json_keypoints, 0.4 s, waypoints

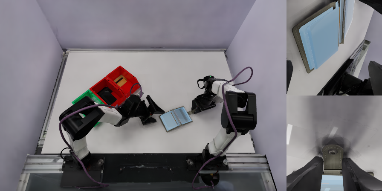R 285 -287 17, 1 2 -100, -93 -36 -2, 20. L 234 -69 57, 30 -82 -49, 19 -45 87, 86. Camera -166 12 948, 51 0 -86, 0 -100 0
{"right": {"points": [283.6, -289.8, 137.1, 303.5, -279.9, 17.5, 266.4, -294.4, 16.8]}, "left": {"points": [197.6, 28.9, 116.2, 244.2, -93.0, 103.3, 224.0, -45.3, 11.4]}}

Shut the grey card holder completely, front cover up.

{"right": {"points": [278.8, -290.2, 136.0, 293.6, -281.3, 16.4, 267.3, -291.6, 15.7]}, "left": {"points": [197.7, 29.0, 116.1, 244.2, -92.9, 103.3, 224.1, -45.3, 11.4]}}
